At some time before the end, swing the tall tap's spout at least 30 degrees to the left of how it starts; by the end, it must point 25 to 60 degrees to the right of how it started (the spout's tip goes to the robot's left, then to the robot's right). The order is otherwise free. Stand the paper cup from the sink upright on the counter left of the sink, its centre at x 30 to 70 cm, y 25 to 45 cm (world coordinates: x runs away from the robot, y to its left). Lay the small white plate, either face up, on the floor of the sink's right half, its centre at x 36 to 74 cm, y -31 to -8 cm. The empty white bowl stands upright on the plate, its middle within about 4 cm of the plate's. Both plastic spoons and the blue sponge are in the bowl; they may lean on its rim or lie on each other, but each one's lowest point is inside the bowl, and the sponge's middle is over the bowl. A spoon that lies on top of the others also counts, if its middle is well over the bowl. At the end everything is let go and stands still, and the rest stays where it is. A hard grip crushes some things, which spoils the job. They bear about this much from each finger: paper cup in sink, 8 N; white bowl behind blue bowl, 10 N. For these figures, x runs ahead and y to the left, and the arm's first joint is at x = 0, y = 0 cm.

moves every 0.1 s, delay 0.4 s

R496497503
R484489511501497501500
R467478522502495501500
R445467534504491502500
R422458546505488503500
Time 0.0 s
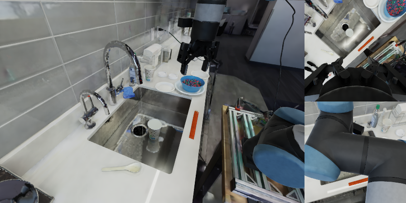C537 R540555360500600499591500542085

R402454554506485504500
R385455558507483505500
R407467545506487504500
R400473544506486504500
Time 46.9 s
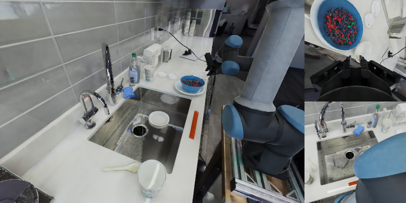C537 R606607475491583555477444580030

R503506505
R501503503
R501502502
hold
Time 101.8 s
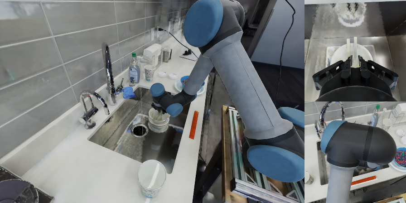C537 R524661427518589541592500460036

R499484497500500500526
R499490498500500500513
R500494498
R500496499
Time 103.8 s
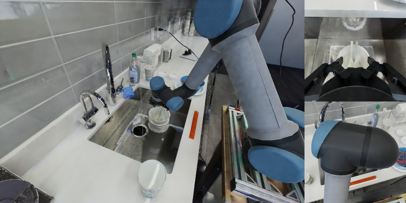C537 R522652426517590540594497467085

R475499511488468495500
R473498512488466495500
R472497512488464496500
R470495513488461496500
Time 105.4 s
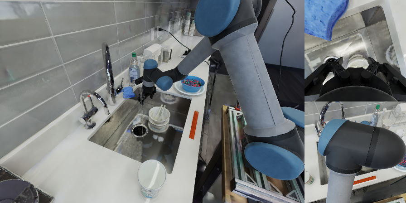C537 R496646435493599514564493577085

R474474512498459508500
R476474511499461508500
R477474511500464508500
R479474510501466508500
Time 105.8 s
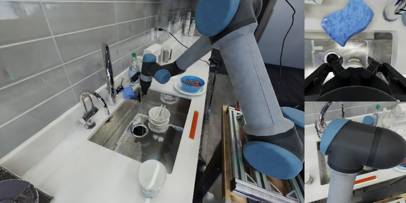C537 R488640438485599505527499596085

R481475510501469508500
R483477509502472508500
R485479508502475508500
R487481507502479507500
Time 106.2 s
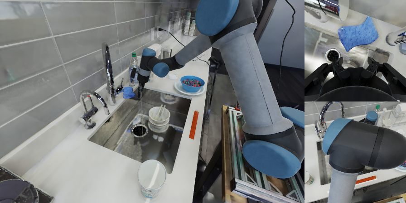C537 R482634440478597498495501600085

R490483506502482506500
R492486506501486505500
R494489505501490504500
R496492504501494503500
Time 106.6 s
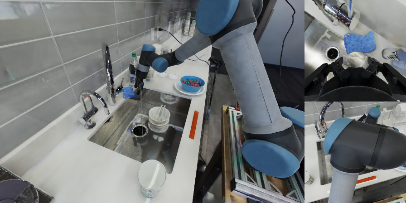C537 R478629442473596493472499596085

R498495504500497502500
R499496503
R500497503
R500497503
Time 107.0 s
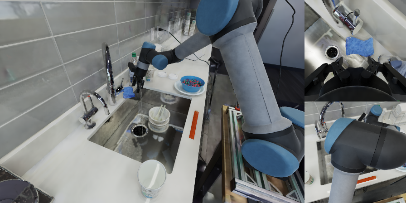C537 R476626442470595491462497592085

R500498502
R500498502
hold
hold
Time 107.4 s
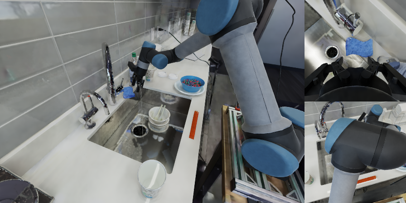C537 R475626443469595491460496592085

hold
hold
hold
R500501499501498500500
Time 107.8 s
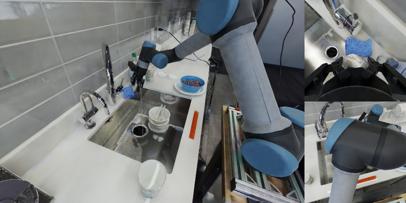C537 R475625443469595491460496592085

R499501500501495500500
R498502500501490500500
R497502501500483500500
R495504501500477500500
R494505501499471501500
R494505501499467502500
R494505501499463503500
R494505501499461504500
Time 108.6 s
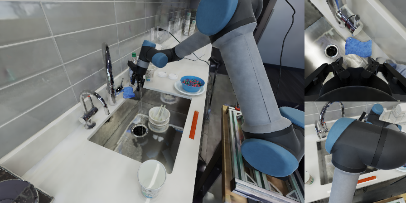C537 R475625444470595489452495587085

R494504500498460505500
R495504500498461506500
R496503499497463507500
R496503499497466507500
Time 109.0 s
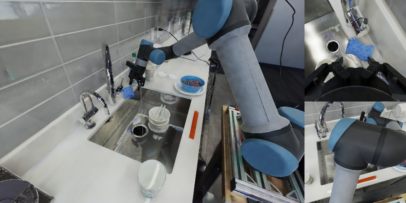C537 R473625444473594480429494570085

R497502499497470507500
R498502499498475506500
R499503499498482505500
R499503499498488503500
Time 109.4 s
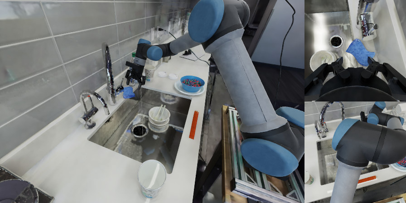C537 R472625444476593472412491547085

R500504499499494502500
R500504499499497501500
R500505499
R500505499
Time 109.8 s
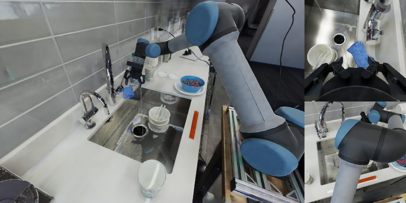C537 R471624444478591465404486526085

R501505499
R501503500
R501502500
hold
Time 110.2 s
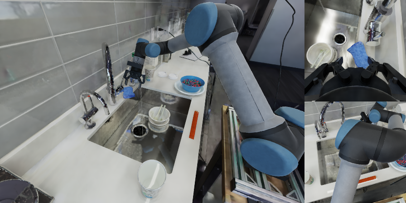C537 R471625444478591464404486523085

hold
hold
hold
R499505498
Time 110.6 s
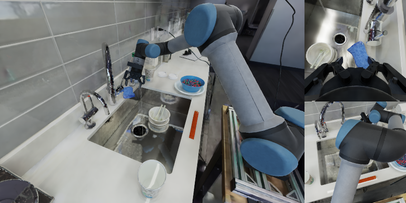C537 R471625444478590463404486523085

R498511496
R497516494
R496520492
R496518492
R496516492
R496515492
R496511494
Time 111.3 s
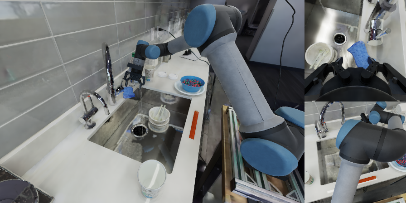C537 R471628443478590464404486524085

R497508495
R499505501
R502503506
R504502511
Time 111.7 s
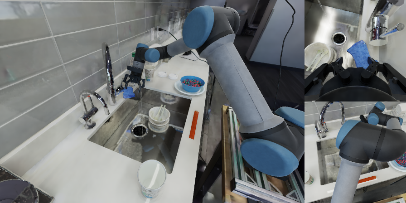C537 R471632442478590464404486524085

R505501515
R506500518
R507500519
R505500515
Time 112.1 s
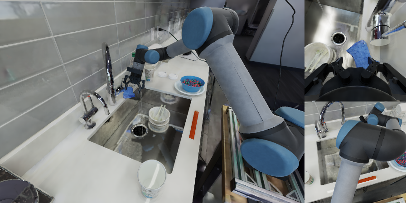C537 R471633442478590463404486524085

R504500511
R503494509501498500500
R502489508502496500500
R502483508503495501500
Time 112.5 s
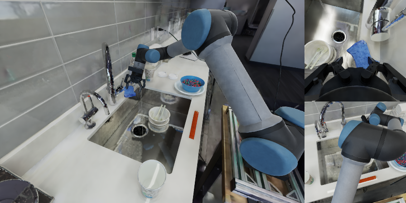C537 R472633446478590463404486524085

R502480509503494501500
R501481508503495501500
R498484506504492502500
R495488504506489502500
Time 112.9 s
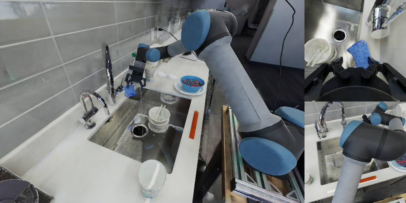C537 R473632448478591463403486522085

R493490503507487503500
R492492501507487503500
R491493501507487503500
R491493500507488503500
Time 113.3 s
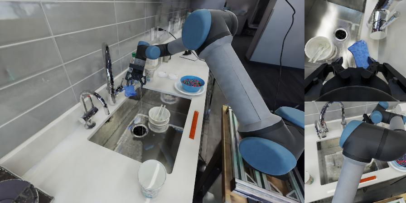C537 R473629450479591464403484517085

R491493500506488503500
R492494500506489502500
R492494500506490502500
R493494500505491502500
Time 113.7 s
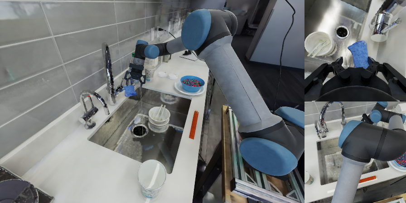C537 R472628450481592467402482505085

R494495500505492502500
R494495500504493502500
R494495500504493502500
R493495500504493502500
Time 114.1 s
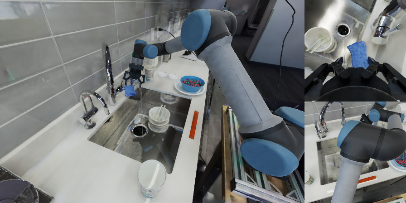C537 R471628450482593469402480496085

R493494500504492502500
R493494500505492502500
R493495500505492502500
R493495500505492502500
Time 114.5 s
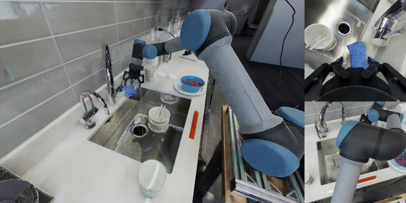C537 R470628450483594471403479490085

R493495500504492502500
R494495500504494502500
R496495500503496501500
R496495500502497501500
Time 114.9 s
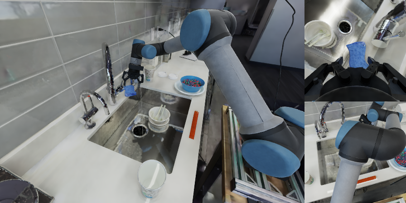C537 R469628450483595473404478484085

R497495499
R498495499
R498495499
R498496500
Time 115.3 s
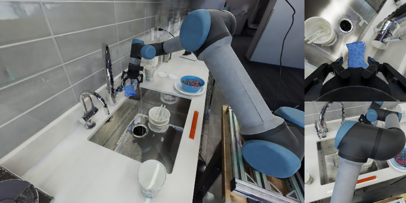C537 R468628450483595474405478479085

R499498500
hold
hold
hold
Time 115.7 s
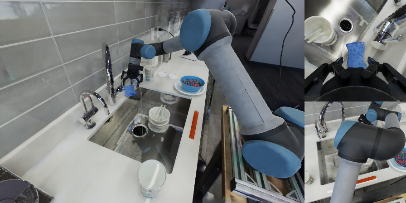C537 R467627450483595474405477478085

hold
R498509498499499500500
R495525492499497499500
R494533489498496499500
R495531490498496499500
R496524492498497499500
R498516495
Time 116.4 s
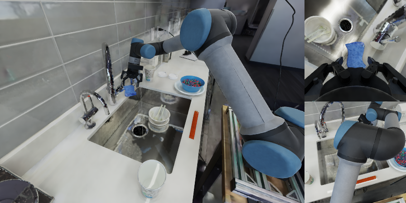C537 R467627449483595474405477477085

R499510497
R500507498
R500506498
R501505498
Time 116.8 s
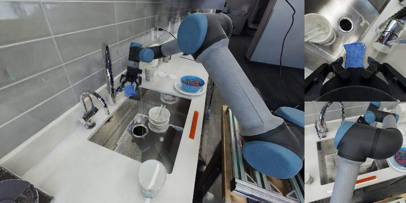C537 R466633447485595473406478474085

R501504499
R501502499
hold
hold
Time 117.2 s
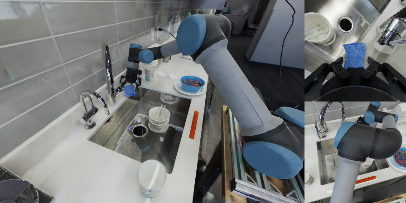C537 R466634447485595472406478474085

hold
hold
R500499500500500501460
R500499500500500500460
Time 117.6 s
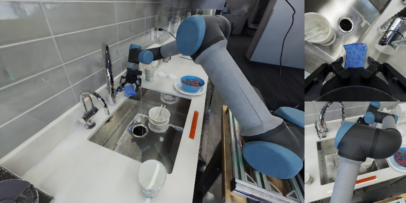C537 R466635447485595472406478474085

R500499500501500500460
hold
R500498501501500500460
R500498501501500500460
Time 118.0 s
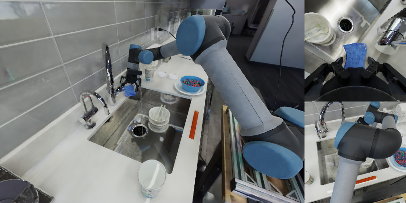C537 R466635447485595472406478474085

R503497501500500500460
R506496500500500500460
R509495500
R511495500
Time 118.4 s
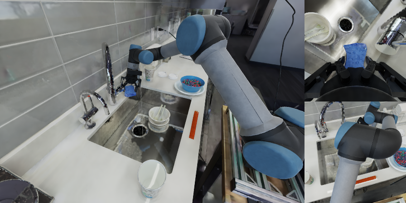C537 R466635447485595472406478474072

R511495500
R511496500
R509497501
R508492501
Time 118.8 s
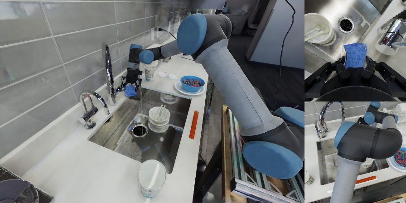C537 R467634446485595472406478474072

R508487501
R508482501
R507483501
R505487501
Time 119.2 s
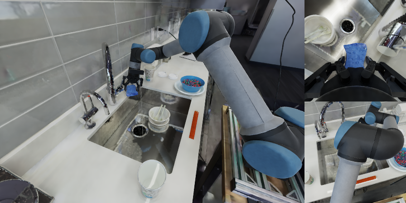C537 R469633446485595472406478474072

R504492501
R503495501
R502498501
R502499501
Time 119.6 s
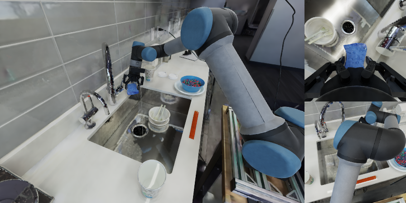C537 R471630446485595473406478474072

hold
hold
hold
hold
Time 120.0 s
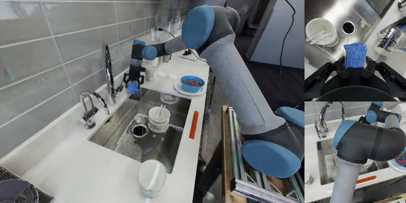C537 R472628446485595472406478474071

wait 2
R502500500501502500490
R510502499504506499490
R522503498508513497490
R536504496512520496490
R549504492516528495490
R560502487518533496490
R566500482520536497490
R568497478519536498490
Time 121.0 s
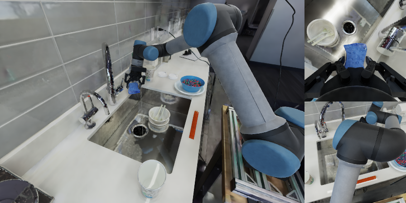C537 R475629446485596477404480479071

R562496477517532499490
R550495480513525500490
R533496486509517500490
R520498491505510501490
